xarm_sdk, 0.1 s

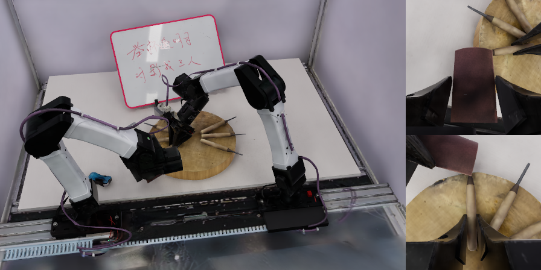R 242 33 64, -39 67 -63, 87 49 -2, 15. L 150 110 83, 84 8 -54, 29 -90 31, 66. Camera -739 62 1041, 72 -10 -69, -13 -99 0
right.set_servo_cartesian([241.8, 32.9, 63.8, -178.4, -51.0, 118.3])
right.set_gripper_position(151)
left.set_servo_cartesian([149.6, 110.5, 82.9, 150.0, -51.1, 42.1])
left.set_gripper_position(664)

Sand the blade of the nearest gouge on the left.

right.set_servo_cartesian([233.6, 19.2, 38.6, -172.6, -46.4, 113.9])
right.set_gripper_position(0)
left.set_servo_cartesian([151.0, 117.2, 94.6, 148.2, -54.6, 43.9])
left.set_gripper_position(463)
